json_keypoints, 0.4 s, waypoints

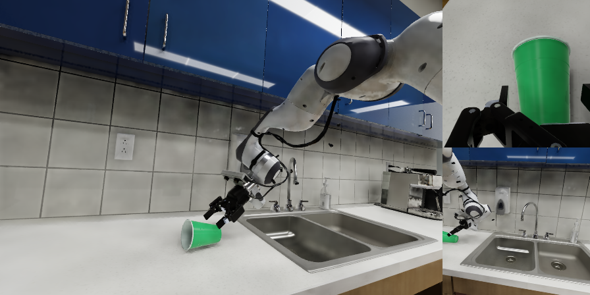R 611 212 76, -14 80 -58, 98 18 0, 82. Camera 29 450 297, 92 -40 6, -40 -91 8
{"arm": {"points": [628.0, 116.1, 145.1, 561.0, 203.4, 75.4, 661.1, 221.3, 75.7]}}

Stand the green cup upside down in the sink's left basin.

{"arm": {"points": [636.0, 112.3, 129.7, 569.6, 201.1, 60.9, 670.7, 218.0, 61.6]}}
